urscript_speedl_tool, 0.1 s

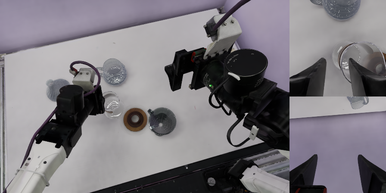R 100 422 234, -43 39 82, -90 -17 -39, 89. L -176 647 213, 12 65 75, 99 -11 -7, 37. Camera 781, 0 95 32, 100 0 0

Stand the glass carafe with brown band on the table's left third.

speedl(in_tool([0.000, 0.000, 0.000, 0.00, 0.00, 0.00]), a=5) # right
rq_move(0) # right
speedl(in_tool([-0.005, -0.003, 0.006, 0.00, 0.00, 0.00]), a=5) # left
rq_move(151) # left
